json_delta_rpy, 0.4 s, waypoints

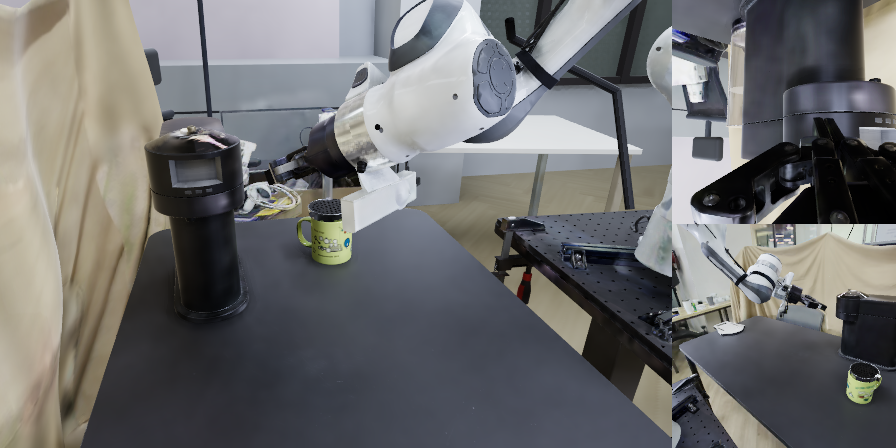R 692 -44 259, 57 -68 -46, 76 65 -1, 0. Camera 719 602 460, -16 -90 -39, -98 17 0

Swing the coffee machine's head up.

{"arm": {"position": {"x": 56.9, "y": 34.6, "z": 9.1}, "rotation": {"roll": -6.9, "pitch": -6.3, "yaw": 1.4}}}
